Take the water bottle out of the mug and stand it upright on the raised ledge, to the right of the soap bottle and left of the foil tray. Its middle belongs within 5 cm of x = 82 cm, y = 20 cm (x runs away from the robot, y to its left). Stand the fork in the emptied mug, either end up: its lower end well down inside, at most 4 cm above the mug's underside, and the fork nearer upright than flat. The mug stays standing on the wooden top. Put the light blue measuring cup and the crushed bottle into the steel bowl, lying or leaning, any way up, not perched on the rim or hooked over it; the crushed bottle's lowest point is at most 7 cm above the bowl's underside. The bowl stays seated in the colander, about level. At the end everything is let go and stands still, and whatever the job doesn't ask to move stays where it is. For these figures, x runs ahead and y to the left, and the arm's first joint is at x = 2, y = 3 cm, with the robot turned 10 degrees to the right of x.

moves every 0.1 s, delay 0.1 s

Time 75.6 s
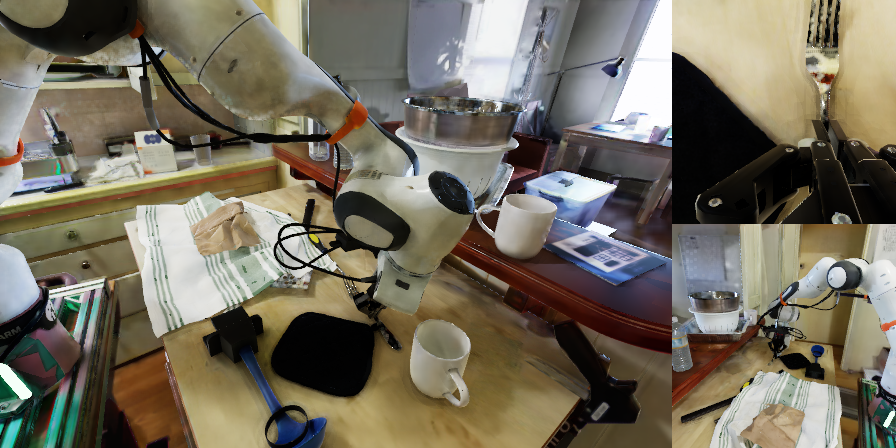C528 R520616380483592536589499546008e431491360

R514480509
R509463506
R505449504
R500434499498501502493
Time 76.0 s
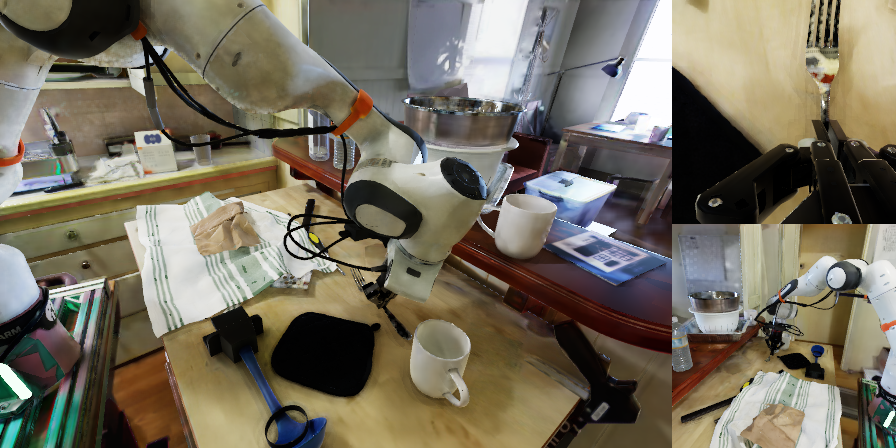C528 R525609383483591538589497546008e430490360

R496424493496501502493
R498421482490501499493
R500424473486501497493
R503438466481501495493
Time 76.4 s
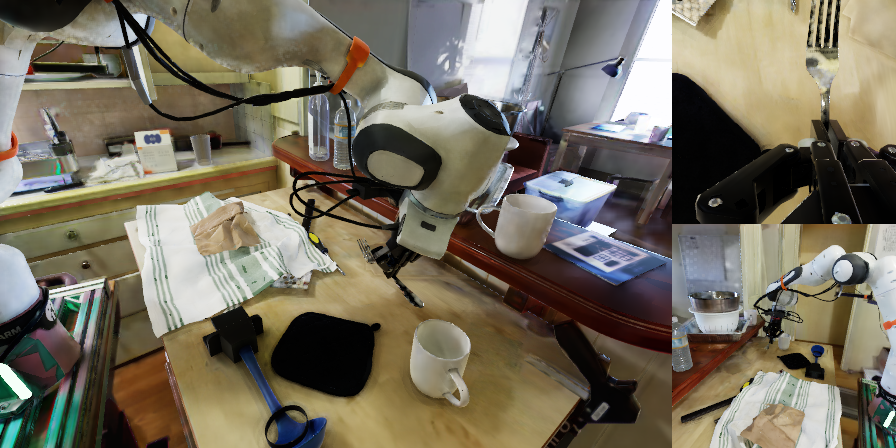C528 R527588380486593535589497546008e425484359

R505452463479501494493
R507464462478502493493
R508471462478502493493
R512475461478502491493
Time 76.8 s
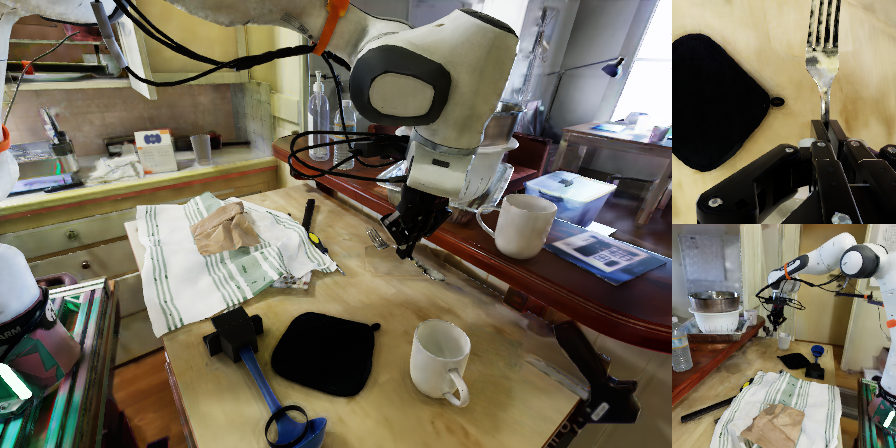C528 R530574370492598517589499546008e419479360

R514476459477502490493
R516477458477502489493
R515478457476502489493
R515480456476502488493
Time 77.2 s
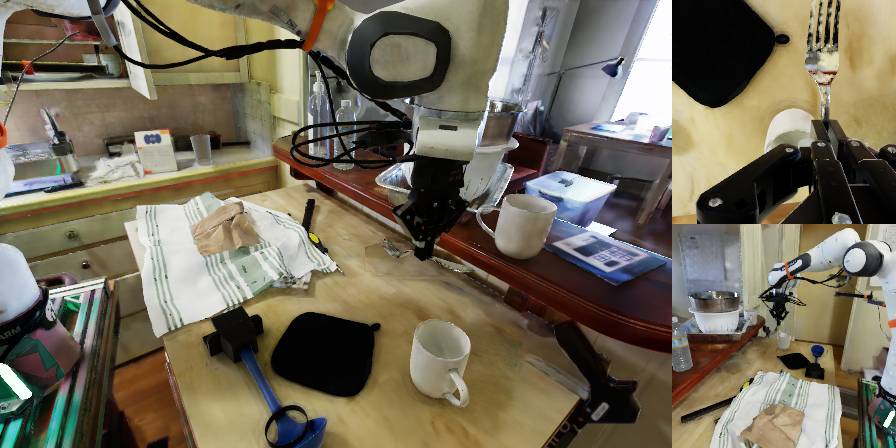C528 R536568358502600495589500546008e417477361

R515483456476502488493
R514487457476501488493
R512490460478501489493
R508492469483501491493
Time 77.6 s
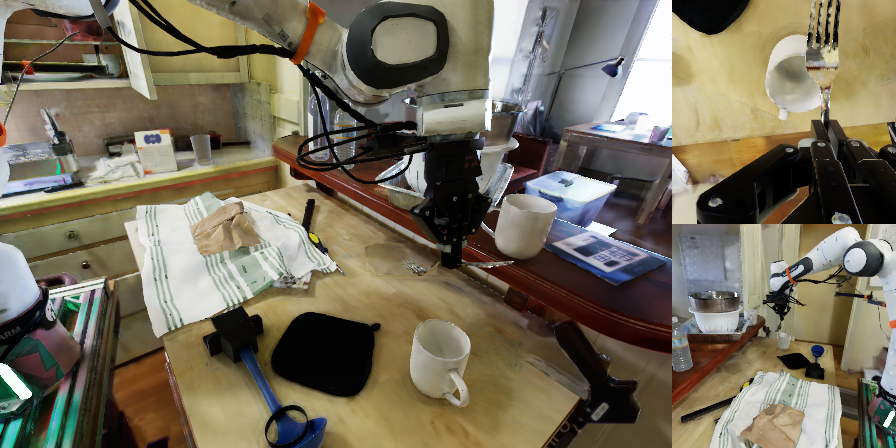C528 R542564345513595472590501544008e416476362

R507494474485500492493
R506495477487500493493
R506496479488500493493
R506497482489500494493
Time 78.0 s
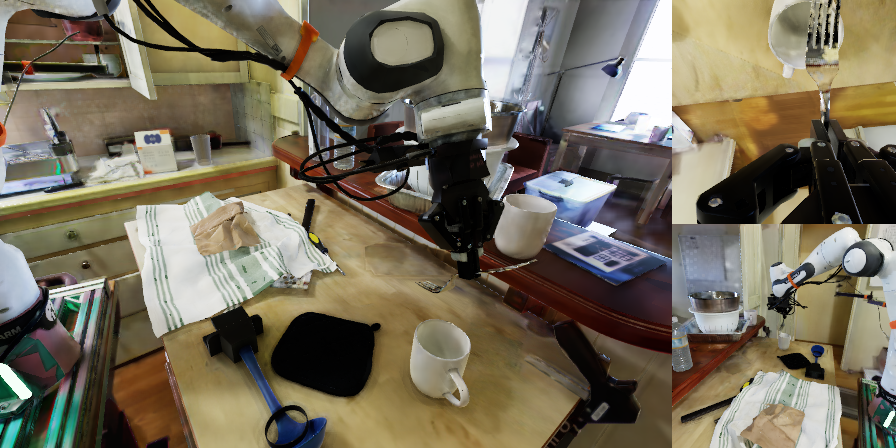C528 R544563338519590461590501544008e415476363

R505498485490500495493
R504499490493500496493
R504499491493500496493
R504498490493499496493
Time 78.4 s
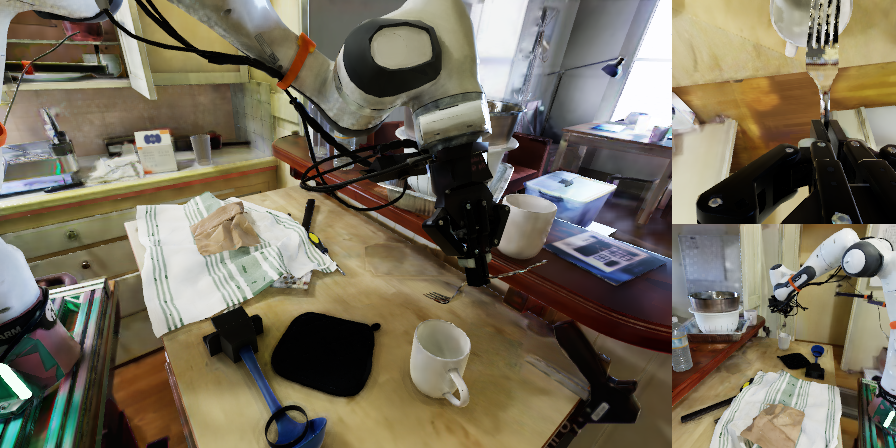C528 R545563335521587455590501543008e415477364

R505498489492499496493
R505498489492499496493
R504498491494499496493
R503499494495499497493
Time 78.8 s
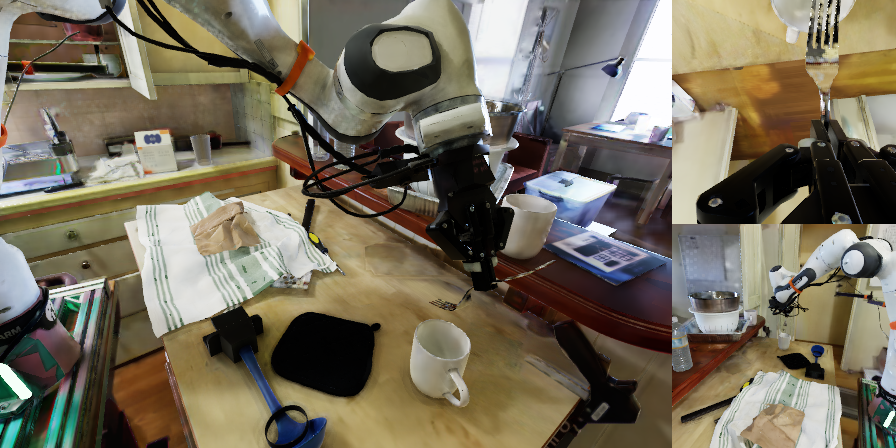C528 R547563333523584451590501544008e416477364

R501499496497499497493
R501498498497499498493
R500498498497499498493
R500498498497499498493
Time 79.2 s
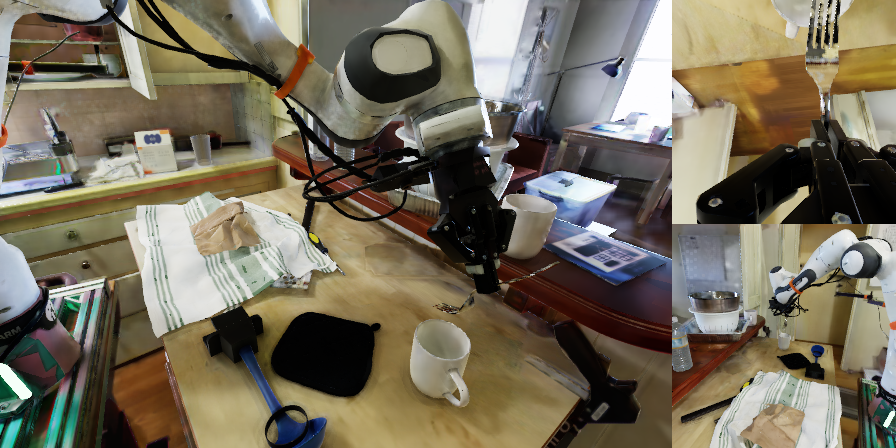C528 R547563332524583450590500544008e416477365

hold
hold
hold
R499498500
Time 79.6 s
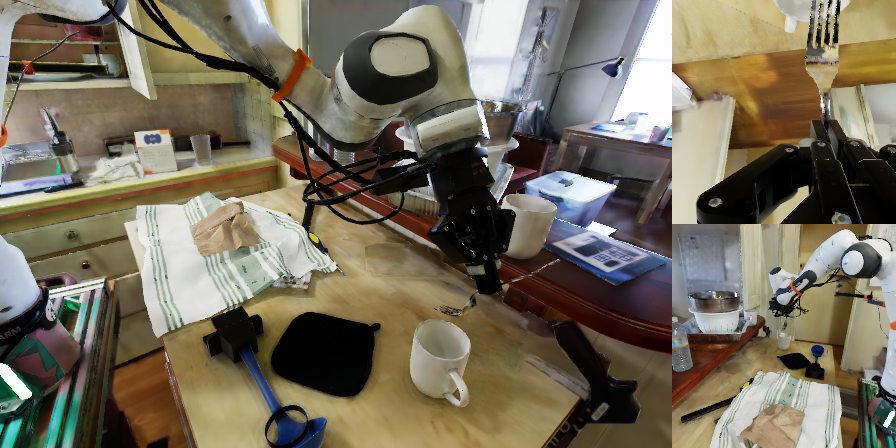C528 R547563332525582448590500544008e415477365

R499498500
R499498500
R499498501
R499498501
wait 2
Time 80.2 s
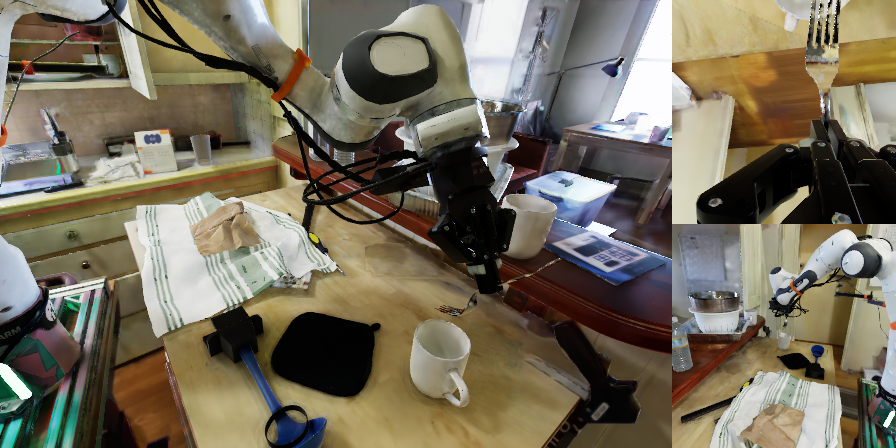C528 R547562331526582448590500544008e415477365

hold
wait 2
R500503498497500499493
R500505495494500497493
R500514495490501495493
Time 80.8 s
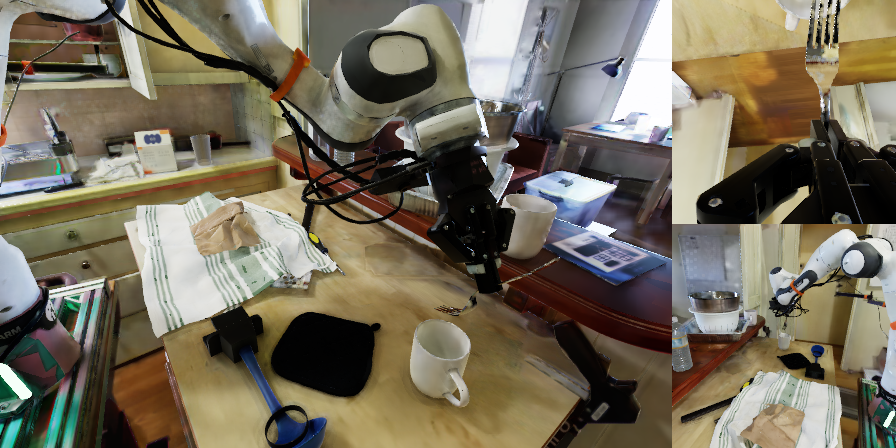C528 R547562331526580446590500544008e415477365

R501522496488501494493
R500531500489500495493
R502536503491500495493
R503537504493500496493
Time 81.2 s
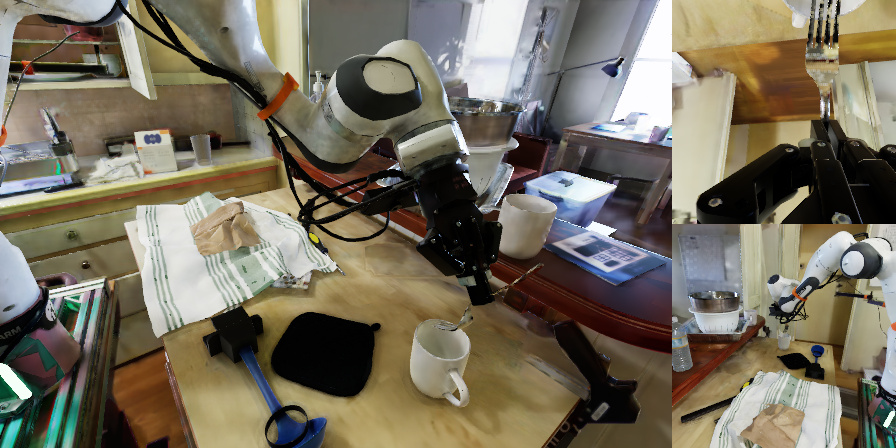C528 R545569331530573439590501544008e415478368

R504535503494501496493
R505531502494501497493
R505528502495500497493
R506524501496500497493
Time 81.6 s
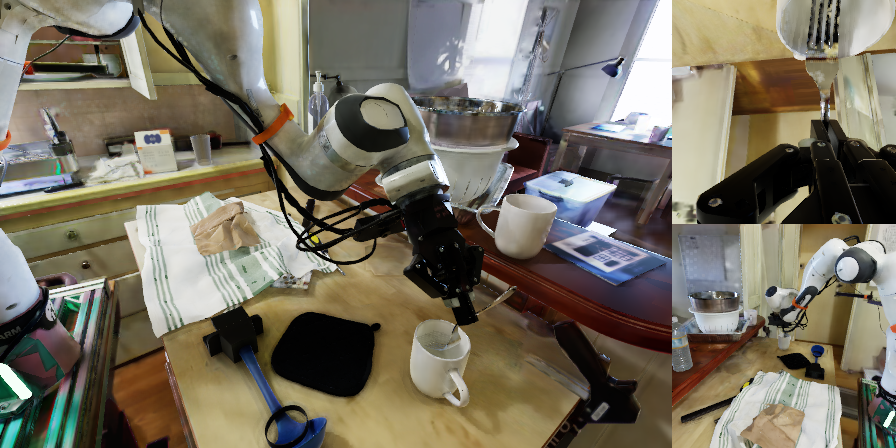C528 R544579334531570435590501544008e417481372

R506521500496500497493
R507514498497500498493
R507512498497500498493
R507511498498500498493
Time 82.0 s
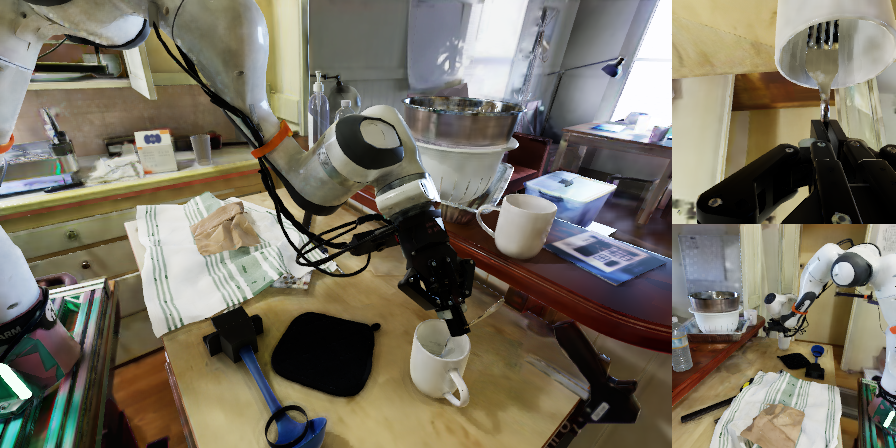C528 R543584335532568434590500544008e419483375

R507511499498500498493
R507509498
R507509498
R506509498497500499493
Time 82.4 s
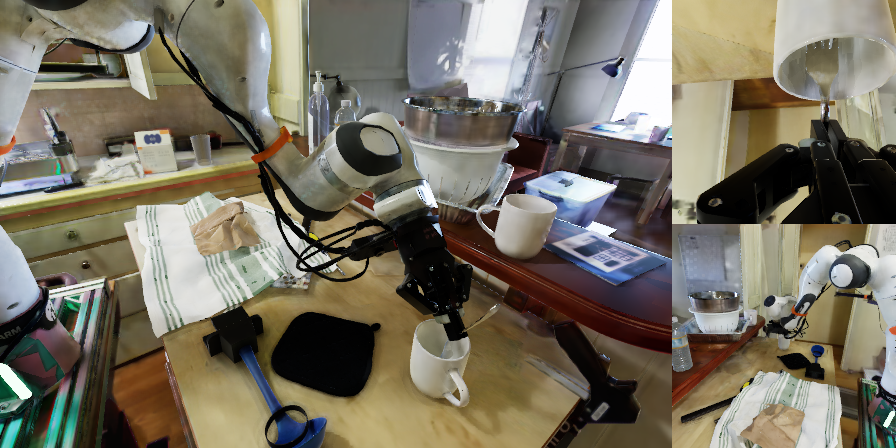C528 R543587335532568434590500544008e420484376

R506511498497500499493
R506510498497500498493
R507508498
R507505497
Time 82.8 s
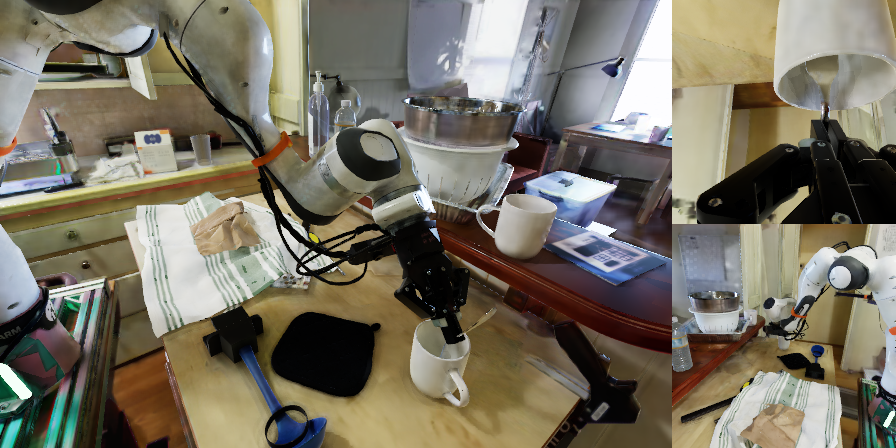C528 R543589336532567433590500544008e420485377

R507503497
R507502496
R507501496
R507502497
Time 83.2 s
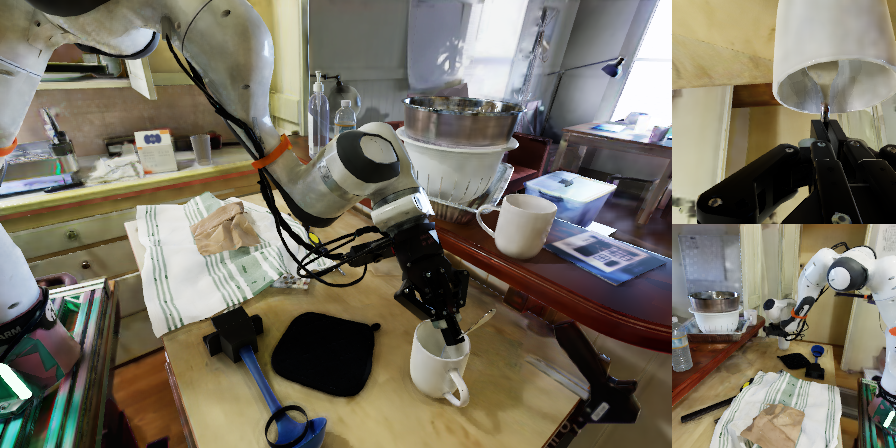C528 R543590335533566433590500544008e421486377

R506501499
R506500500
R505499501
R503499500
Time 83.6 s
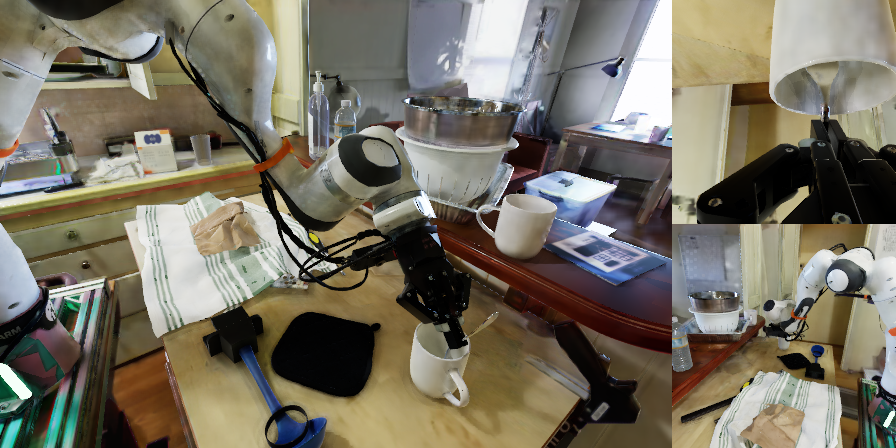C528 R545590335534565432590500544008e422487378

hold
hold
hold
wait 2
R499500500500500501533
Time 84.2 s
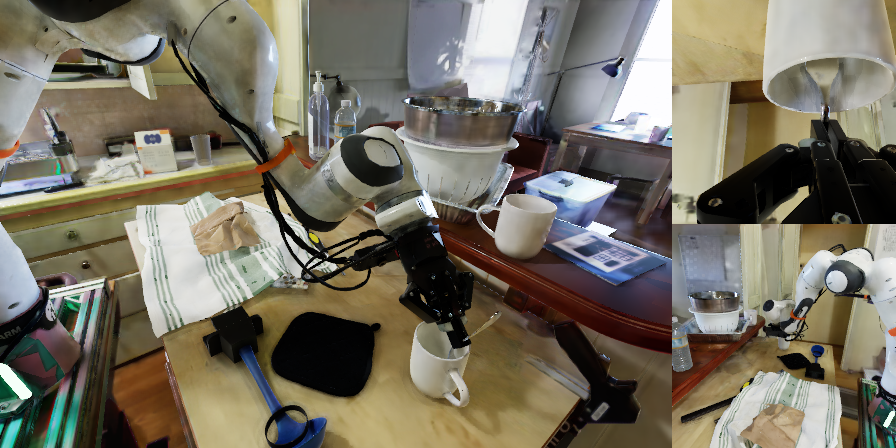C528 R545590335534565432590500544008e422487378

R499500500500500501533
R499500500500500501532
R498500500500500501522
R498500500500500501513
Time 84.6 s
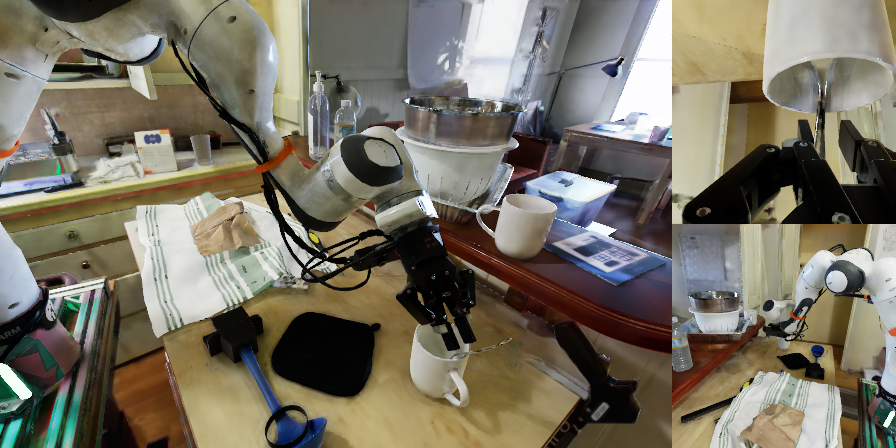C528 R545590335534565432590500544036e422487378

hold
hold
hold
hold
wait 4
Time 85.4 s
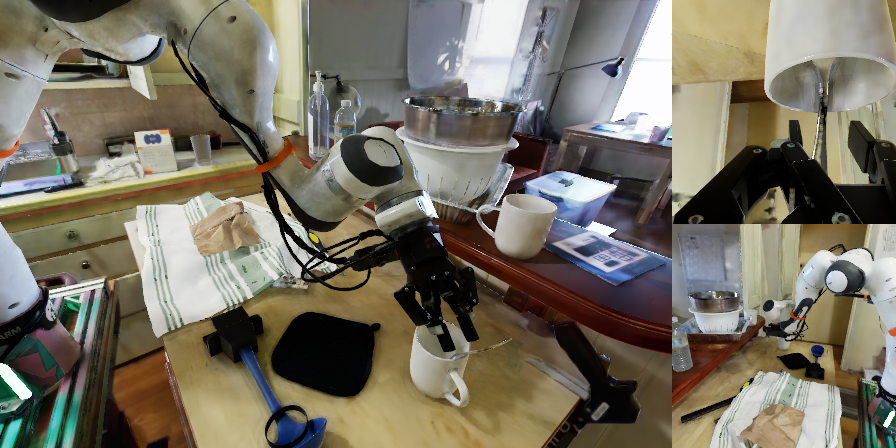C528 R545590335533565432590500544041e422487378

R497494507
R494489513
R490481520
R488476525
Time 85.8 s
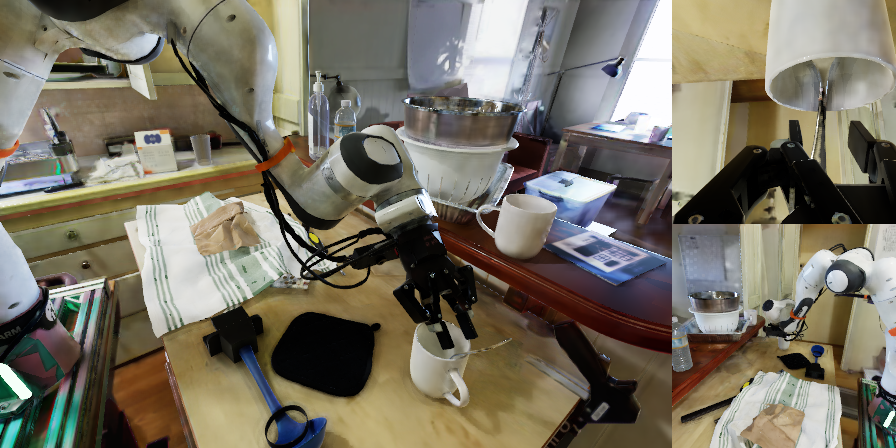C528 R545588337533565431590501544041e420486378

R485469526503500501508
R483464525505500502508
R484454517509500504529
R486446511513500506523
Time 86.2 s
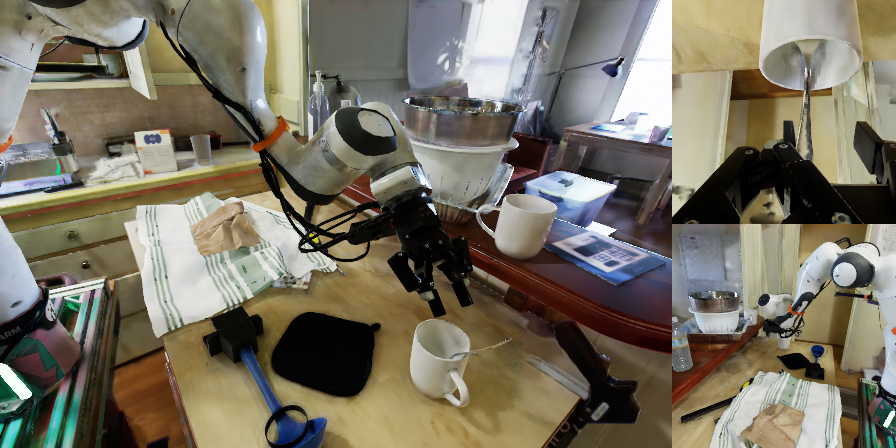C528 R543578344533566432590501544051e415481377

R489441505514500506536
R492439503514500505526
R495449502511500503519
R496461502507500502510
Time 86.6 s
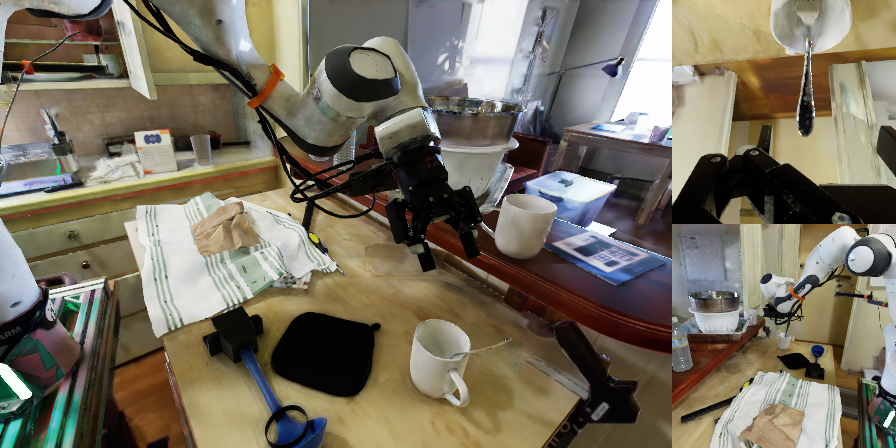C528 R540559345529575441590500544087e409474370

R498480503504500502500
R499494503
R500502503
R501504502
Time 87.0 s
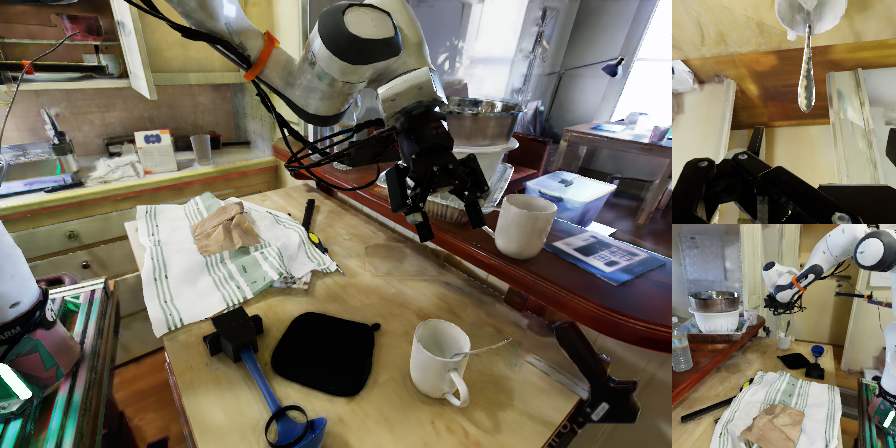C528 R539554345528577443589501545088e406472367

R502503501
R502503501
R502502500
R503502500
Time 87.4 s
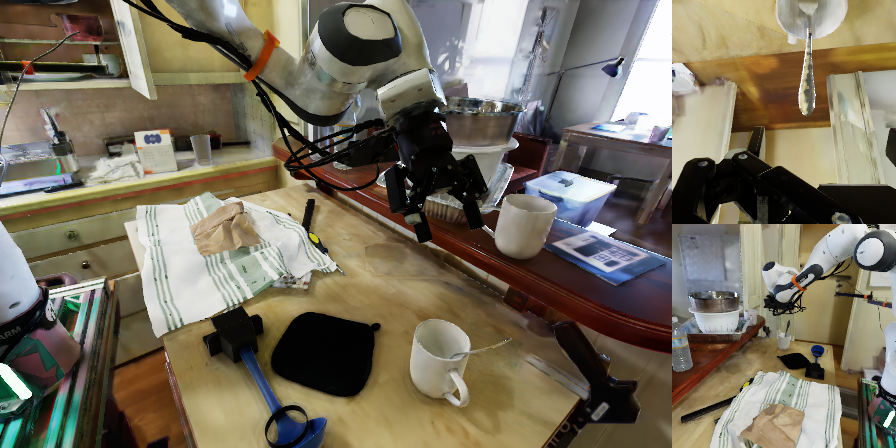C528 R539554345528578443590500544088e406472367

R503501500
R503501500
R503500500
R502500500
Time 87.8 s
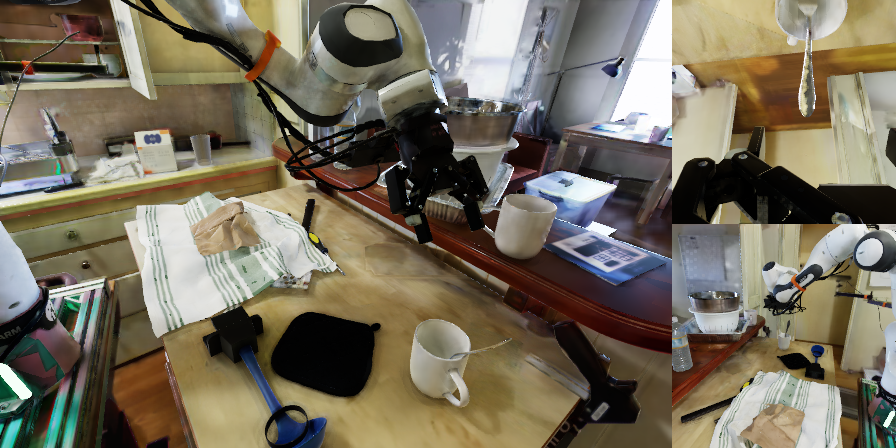C528 R540554345528578443590500544088e407472367

hold
hold
hold
hold
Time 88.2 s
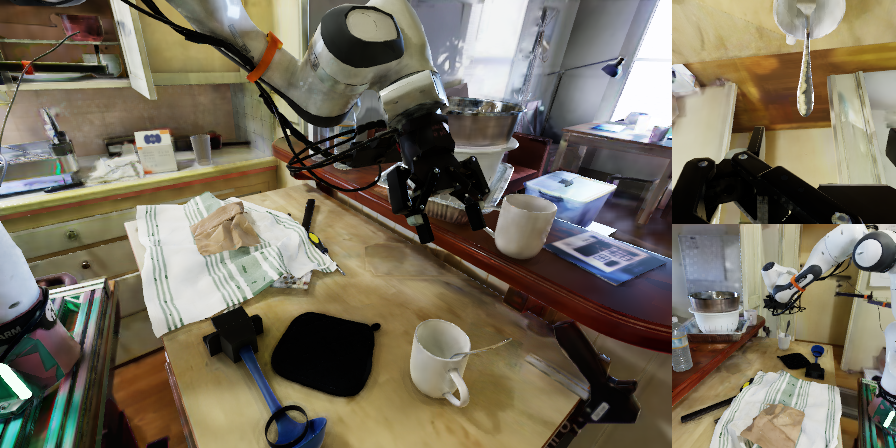C528 R540554345528577443590500544088e407472367

hold
hold
hold
hold
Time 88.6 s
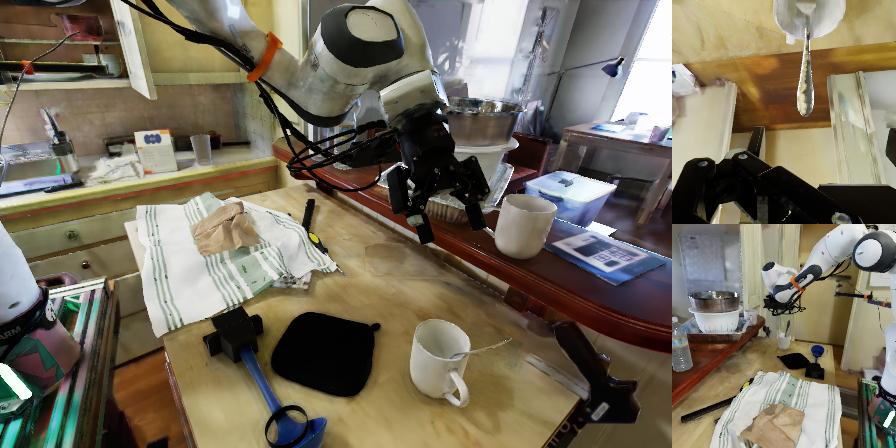C528 R540554345528577443590500544088e407472367

hold
hold
hold
hold
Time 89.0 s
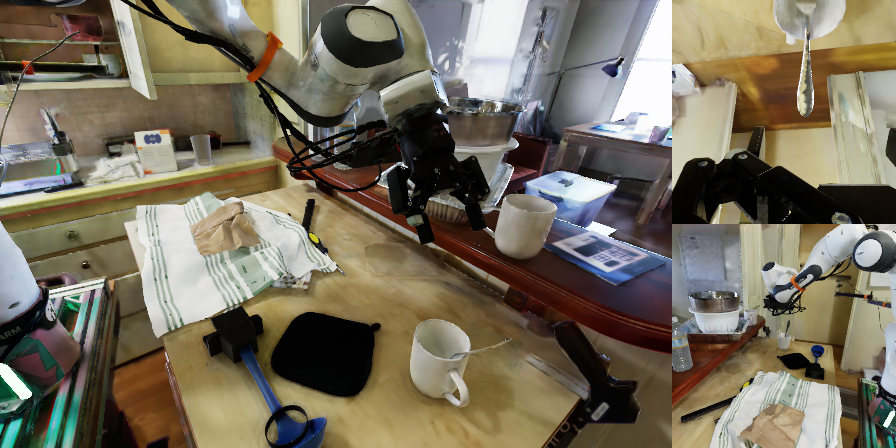C528 R540554345528577443590500544088e407472367

hold
hold
hold
hold
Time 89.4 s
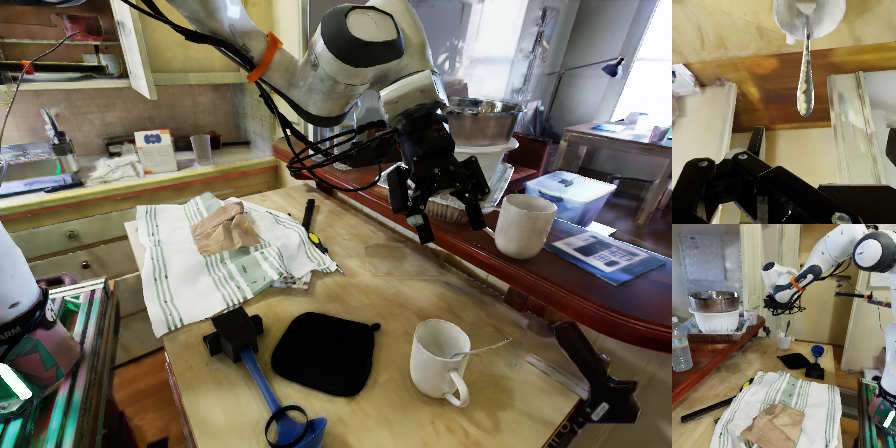C528 R540554345528577443590500544088e407472367

done
